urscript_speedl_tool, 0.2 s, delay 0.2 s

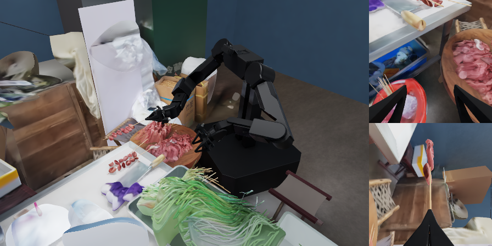R -221 889 1341, -92 8 -39, -14 -98 13, 0. L 58 926 1131, -80 58 -15, -17 1 99, 67. Camera 1116, 0 56 83, 100 0 0

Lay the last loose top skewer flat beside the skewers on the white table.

speedl(in_tool([0.093, -0.027, 0.042, 0.01, 0.03, 0.02]), a=5) # right
rq_move(255) # right
speedl(in_tool([0.000, 0.000, 0.000, 0.00, 0.00, 0.00]), a=5) # left
rq_move(81) # left
